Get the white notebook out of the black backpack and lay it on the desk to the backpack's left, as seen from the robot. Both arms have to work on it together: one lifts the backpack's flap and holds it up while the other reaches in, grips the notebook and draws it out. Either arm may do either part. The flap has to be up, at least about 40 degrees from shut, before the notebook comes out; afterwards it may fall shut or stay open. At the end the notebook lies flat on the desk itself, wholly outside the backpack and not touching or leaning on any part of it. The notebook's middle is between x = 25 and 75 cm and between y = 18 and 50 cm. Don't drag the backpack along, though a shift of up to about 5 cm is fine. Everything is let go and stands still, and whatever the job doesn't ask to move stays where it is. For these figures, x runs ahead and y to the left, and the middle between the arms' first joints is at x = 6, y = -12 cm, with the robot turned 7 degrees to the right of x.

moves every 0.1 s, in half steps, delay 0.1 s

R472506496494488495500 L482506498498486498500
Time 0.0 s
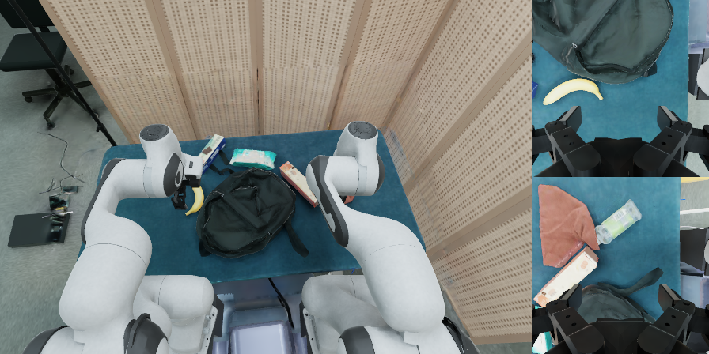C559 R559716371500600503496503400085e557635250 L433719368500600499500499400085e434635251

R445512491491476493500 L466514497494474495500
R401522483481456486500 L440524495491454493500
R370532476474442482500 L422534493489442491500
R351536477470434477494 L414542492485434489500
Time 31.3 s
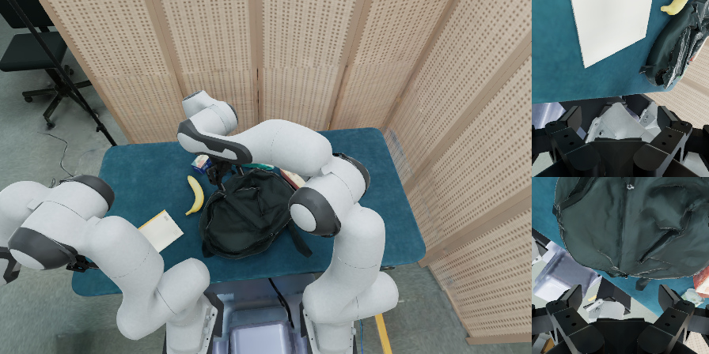C559 R472724384529588462564512576085e538642330 L360755327583555502547427550085e395642316

hold
hold
hold
hold
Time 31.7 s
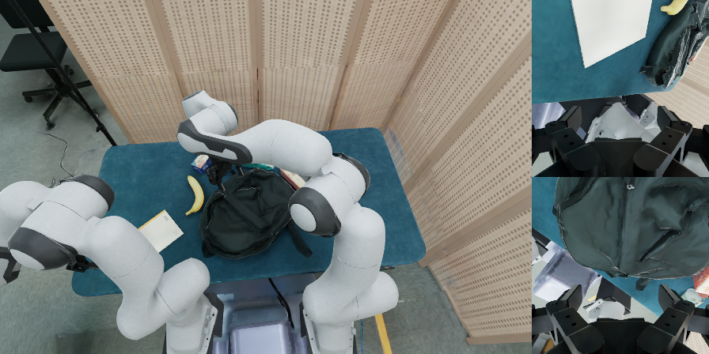C559 R472724384529588462564512576085e538642330 L360755327583555502547427550085e395642316

done
